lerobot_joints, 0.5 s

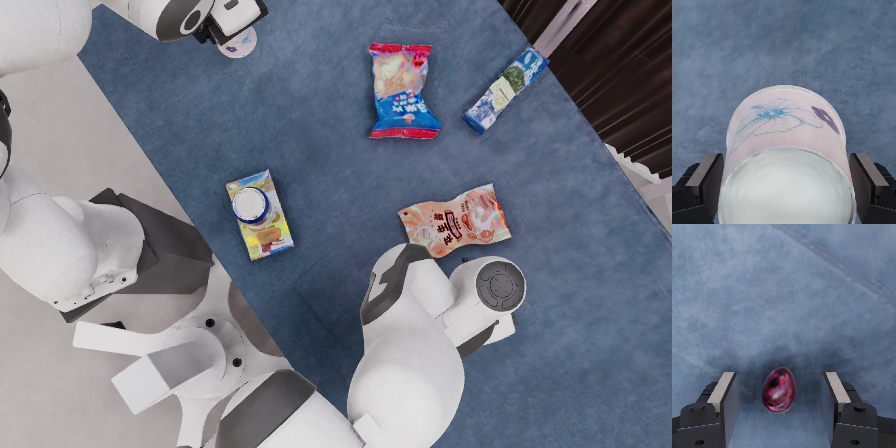R joints 12 22 -6 -139 5 160 62, 485 -208 23, 0 -1 -100, -96 27 0, 40. L joints 11 -1 10 -147 0 146 65, 420 405 140, 0 0 -100, -100 0 0, 60. Camera 307 -93 1214, 5 10 -99, 81 -58 -1
{"right_j1.pos": 11.8, "right_j2.pos": 21.9, "right_j3.pos": -5.7, "right_j4.pos": -138.7, "right_j5.pos": 5.3, "right_j6.pos": 160.2, "right_j7.pos": 61.7, "right_grip.pos": 47, "left_j1.pos": 10.7, "left_j2.pos": -0.7, "left_j3.pos": 9.8, "left_j4.pos": -147.0, "left_j5.pos": 0.2, "left_j6.pos": 146.0, "left_j7.pos": 65.3, "left_grip.pos": 70}

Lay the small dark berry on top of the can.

{"right_j1.pos": 11.2, "right_j2.pos": 22.0, "right_j3.pos": -5.2, "right_j4.pos": -138.9, "right_j5.pos": 6.0, "right_j6.pos": 160.8, "right_j7.pos": 60.9, "right_grip.pos": 15, "left_j1.pos": 10.7, "left_j2.pos": -0.7, "left_j3.pos": 9.8, "left_j4.pos": -147.0, "left_j5.pos": 0.2, "left_j6.pos": 146.0, "left_j7.pos": 65.3, "left_grip.pos": 70}
